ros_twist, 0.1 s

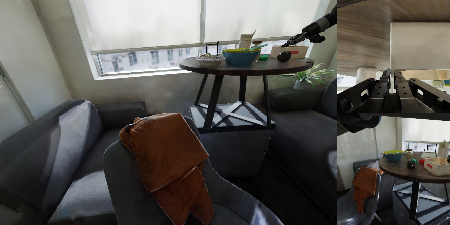R 643 -603 63, 59 57 -57, -70 72 0, 5. Camera 180 516 133, 78 -42 -46, -50 -86 -6

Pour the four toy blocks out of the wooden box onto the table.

twist: {linear: {x: 0.000, y: 0.000, z: 0.005}, angular: {x: 0.00, y: 0.00, z: 0.00}}
gripper: {position: 0.000}
